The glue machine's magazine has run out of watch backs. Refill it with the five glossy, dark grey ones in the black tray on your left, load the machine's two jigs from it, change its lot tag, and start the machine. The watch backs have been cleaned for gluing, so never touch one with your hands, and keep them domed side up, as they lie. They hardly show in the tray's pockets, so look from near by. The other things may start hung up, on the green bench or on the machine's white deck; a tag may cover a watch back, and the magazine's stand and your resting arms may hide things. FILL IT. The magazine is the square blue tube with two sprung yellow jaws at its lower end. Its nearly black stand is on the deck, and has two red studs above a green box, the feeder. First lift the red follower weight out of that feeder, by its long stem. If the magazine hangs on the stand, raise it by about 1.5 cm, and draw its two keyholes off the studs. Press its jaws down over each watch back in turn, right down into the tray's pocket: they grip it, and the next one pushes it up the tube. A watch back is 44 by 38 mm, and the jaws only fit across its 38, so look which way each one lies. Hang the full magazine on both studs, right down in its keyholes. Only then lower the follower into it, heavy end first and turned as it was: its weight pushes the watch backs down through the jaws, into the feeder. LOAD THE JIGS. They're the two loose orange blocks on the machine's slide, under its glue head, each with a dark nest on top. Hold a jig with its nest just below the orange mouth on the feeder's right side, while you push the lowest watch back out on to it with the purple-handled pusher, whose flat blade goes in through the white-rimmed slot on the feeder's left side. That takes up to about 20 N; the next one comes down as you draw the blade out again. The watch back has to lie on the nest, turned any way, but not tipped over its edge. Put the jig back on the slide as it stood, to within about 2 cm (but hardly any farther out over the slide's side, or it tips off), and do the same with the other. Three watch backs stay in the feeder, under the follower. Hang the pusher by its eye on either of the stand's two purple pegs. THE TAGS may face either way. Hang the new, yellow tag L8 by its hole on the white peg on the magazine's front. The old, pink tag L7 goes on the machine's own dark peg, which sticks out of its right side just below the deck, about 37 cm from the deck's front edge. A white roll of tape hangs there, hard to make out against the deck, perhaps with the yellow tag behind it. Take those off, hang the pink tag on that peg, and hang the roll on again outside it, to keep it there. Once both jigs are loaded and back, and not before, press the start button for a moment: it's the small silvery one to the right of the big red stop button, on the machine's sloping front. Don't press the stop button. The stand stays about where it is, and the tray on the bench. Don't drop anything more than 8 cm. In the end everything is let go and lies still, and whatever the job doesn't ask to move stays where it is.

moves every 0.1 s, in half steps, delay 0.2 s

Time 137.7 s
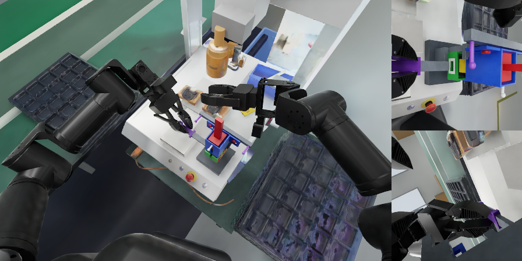C564 R506635351413535534453460422059e590598254 L495654327560564453439500421015e407622285

R498580553528490450500e442484539
R501544536520492469500e463488524
R503516515508498487500e484494509
R505504504
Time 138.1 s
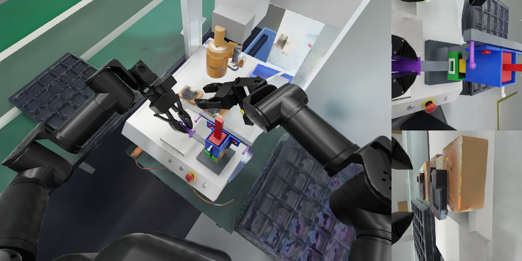C564 R503654363428556540449494414059e578596264 L495654327560564453439500421015e407622285

hold
R501496502
R501496502
hold
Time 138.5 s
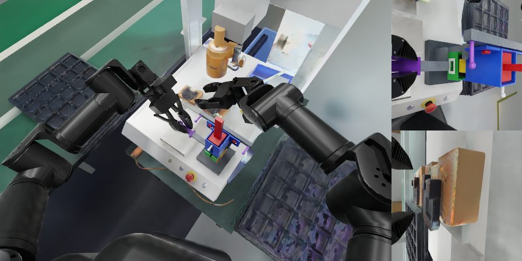C564 R504656365430559541449500414059e576596265 L495654327560564453439500421015e407622285

hold
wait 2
R496510505500500500518
R494520512500500500518
R492528513499500498514
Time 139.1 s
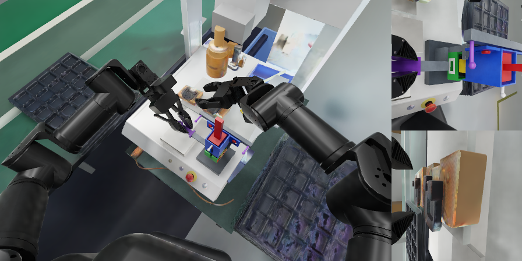C564 R504656365431559541449500414060e576596265 L495654327560564453439500421015e407622285

R496522508499502498506
R495518506498502501505
R492522506
R491522504
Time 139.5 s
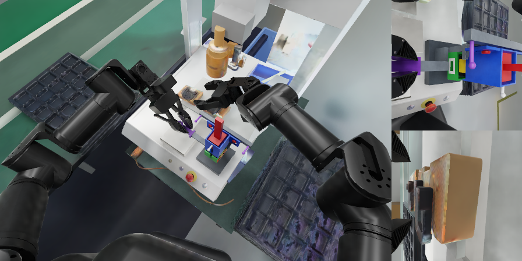C564 R503659368431559542449501414076e572597266 L495654327560564453439500421015e407622285

R492520503
R492518503
R491520501
R494514499499500498470
